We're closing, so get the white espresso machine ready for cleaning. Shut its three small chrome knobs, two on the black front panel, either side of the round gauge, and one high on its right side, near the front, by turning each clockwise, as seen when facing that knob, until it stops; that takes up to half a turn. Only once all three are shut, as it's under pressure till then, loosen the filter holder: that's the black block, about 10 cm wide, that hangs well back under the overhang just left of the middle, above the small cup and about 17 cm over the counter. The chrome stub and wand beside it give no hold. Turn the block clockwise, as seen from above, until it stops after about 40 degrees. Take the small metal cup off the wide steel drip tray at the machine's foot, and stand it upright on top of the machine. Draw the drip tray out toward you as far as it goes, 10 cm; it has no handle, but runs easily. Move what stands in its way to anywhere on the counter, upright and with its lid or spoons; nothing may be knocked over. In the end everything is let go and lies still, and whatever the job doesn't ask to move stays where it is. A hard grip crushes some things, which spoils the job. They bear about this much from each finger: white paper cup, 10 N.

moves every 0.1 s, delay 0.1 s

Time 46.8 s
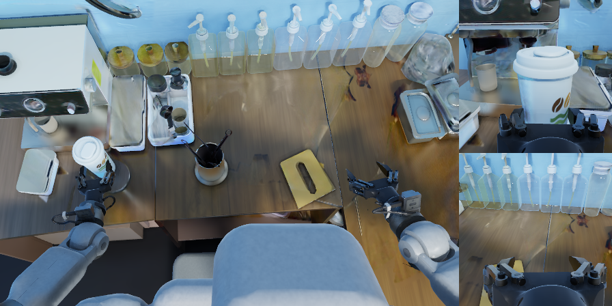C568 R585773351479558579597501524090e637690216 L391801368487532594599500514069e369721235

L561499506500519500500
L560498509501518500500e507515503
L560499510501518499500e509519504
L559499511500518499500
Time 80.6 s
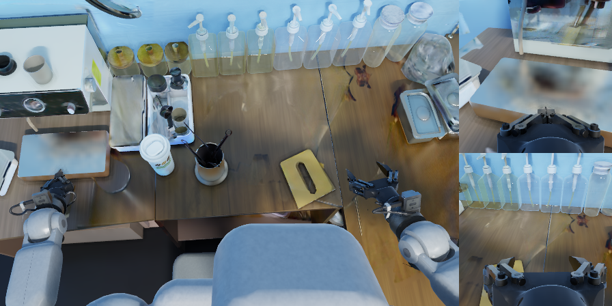C568 R585773351479558579597501524090e637690216 L356814364476558578596500529000e383739224

L499495503
L499497502
L499498501
hold
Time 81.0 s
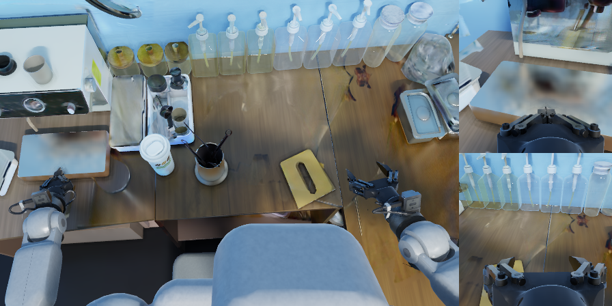C568 R585773351479558579597501524090e637690216 L356813365476558578596500529000e383739224

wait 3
L501489498499500500540
L501478496499500500540
L502466484501501501540
L504463469501501501540
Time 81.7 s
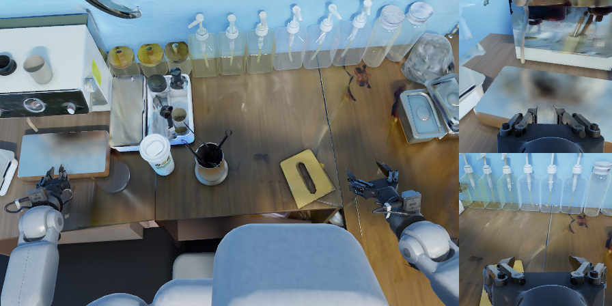C568 R585773351479558579597501524090e637690216 L355806364476558578596500529034e382736221

L504471469499501500540
L504476478500501500536
L503487489500500500521
L503498495500500500508e498493496
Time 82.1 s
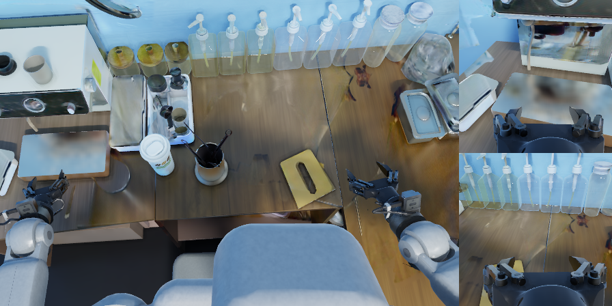C568 R585773351479558579597501524090e637690216 L356794353476557578596501529087e381729210

L501502498e497495499
L501503498
L501502498
L501502498
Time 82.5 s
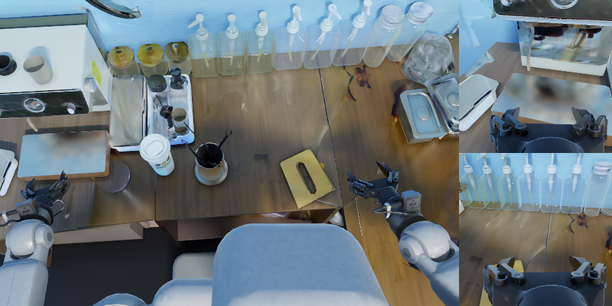C568 R585773351479558579597501524090e637690216 L356794353476557579596500529088e381727210

L500502499
hold
hold
hold
